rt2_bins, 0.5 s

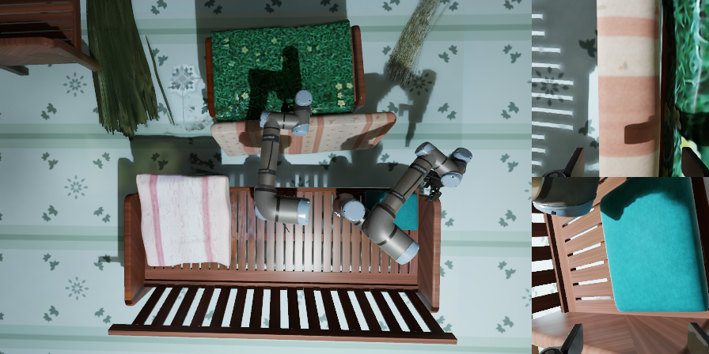R 91 -598 266, -63 15 -76, 74 -19 -65, 87. L 487 51 232, -15 -2 -99, 99 6 -15, 83. Camera 219 167 1898, -2 4 -100, 0 -100 -4

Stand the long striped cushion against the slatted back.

0 128 128 128 128 128 128 0 129 124 127 128 128 128 12
